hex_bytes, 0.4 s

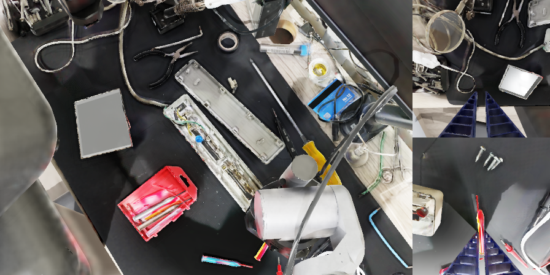R 119 938 46, -1 100 -2, 82 0 -58, 9. L -217 797 421, 0 100 0, 57 0 -82, 15. Camera 951, 0 97 25, 100 0 0

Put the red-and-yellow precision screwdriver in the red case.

7D87B44C17FF800800FFF800800800800800800DDE
